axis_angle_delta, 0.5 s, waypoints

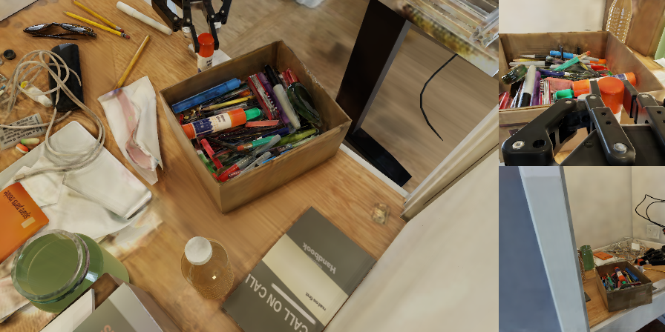R 610 -7 138, 40 87 -30, 92 -40 7, 27. Camera 835 373 572, -28 -34 -89, -77 64 0

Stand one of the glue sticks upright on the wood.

position: -0.7 -0.1 -2.8; rotation: 0.68 0.56 -0.48 6.1; gripper: 0.0
